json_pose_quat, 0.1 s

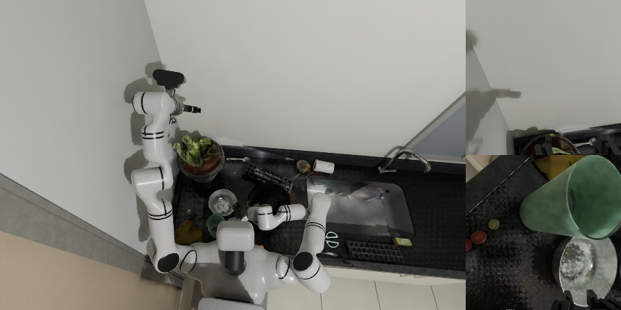R 282 13 145, 31 32 -89, 63 64 45, 23. L 522 228 599, 62 -10 -78, -14 -99 1, 62. Camera -110 14 1358, 50 3 -86, 9 -100 2
{"right": {"position": [0.282, 0.013, 0.145], "rotation": [0.088, 0.368, 0.901, 0.213], "gripper": 0.023}, "left": {"position": [0.522, 0.228, 0.599], "rotation": [0.029, 0.941, -0.062, 0.332], "gripper": 0.062}}

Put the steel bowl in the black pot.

{"right": {"position": [0.284, 0.020, 0.117], "gripper": 0.040}}
